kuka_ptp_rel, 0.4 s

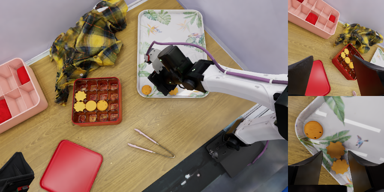R joints 13 89 47 -16 -3 -4, 331 -220 50, 51 17 -84, 31 -95 0, 54. L joints -5 45 47 -17 -6 -33, 306 280 290, 96 3 -27, 17 -85 50, 84. Camera 150 -5 752, 24 -16 -96, -58 -82 -1

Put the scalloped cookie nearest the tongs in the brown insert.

R: GRIP(54.6)
